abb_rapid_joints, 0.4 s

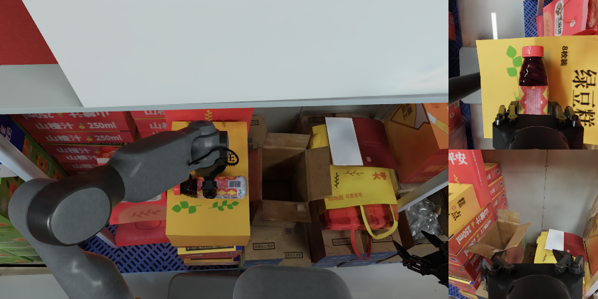R joints 43 -55 -65 123 56 -33 -52, 294 -455 42, 76 31 -57, 36 -93 -3, 89. L joints 93 75 -61 -105 96 -33 -48, 408 90 37, -2 -3 -100, 100 4 -2, 55. Camera 33 57 1077, 43 0 -90, 4 -100 2
T_ROB_R: MoveAbsJ [42.6,-55.5,-65.3,123.0,56.2,-33.4,-51.9], vmax, fine, tool0;
T_ROB_R: g_MoveTo 89.4;
T_ROB_L: MoveAbsJ [93.4,74.8,-60.9,-105.3,95.9,-32.7,-48.1], vmax, fine, tool0;
T_ROB_L: g_MoveTo 55.1;

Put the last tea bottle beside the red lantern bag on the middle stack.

T_ROB_L: MoveAbsJ [93.0,74.7,-60.8,-105.1,96.1,-32.7,-47.8], vmax, fine, tool0;
T_ROB_L: g_MoveTo 14.7;
